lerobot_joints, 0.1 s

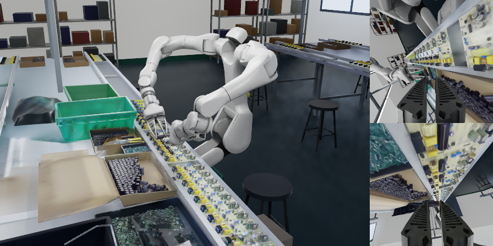R joints 7 -47 -119 -107 -100 5 -23, 447 131 148, 2 87 -50, -98 12 18, 35. L joints -31 78 142 -86 84 -44 59, 445 234 170, 12 -85 -51, 32 52 -79, 26. Camera 906 1753 826, -32 -88 -34, -94 34 0
{"right_j1.pos": 7.2, "right_j2.pos": -47.3, "right_j3.pos": -119.4, "right_j4.pos": -107.2, "right_j5.pos": -100.4, "right_j6.pos": 4.6, "right_j7.pos": -23.5, "right_grip.pos": 29, "left_j1.pos": -31.5, "left_j2.pos": 78.0, "left_j3.pos": 142.2, "left_j4.pos": -85.7, "left_j5.pos": 83.5, "left_j6.pos": -44.3, "left_j7.pos": 58.6, "left_grip.pos": 22}

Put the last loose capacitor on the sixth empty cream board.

{"right_j1.pos": 12.0, "right_j2.pos": -40.2, "right_j3.pos": -115.3, "right_j4.pos": -103.3, "right_j5.pos": -82.5, "right_j6.pos": 24.5, "right_j7.pos": -21.3, "right_grip.pos": 25, "left_j1.pos": -36.2, "left_j2.pos": 78.7, "left_j3.pos": 142.6, "left_j4.pos": -84.2, "left_j5.pos": 89.0, "left_j6.pos": -49.1, "left_j7.pos": 58.7, "left_grip.pos": 23}
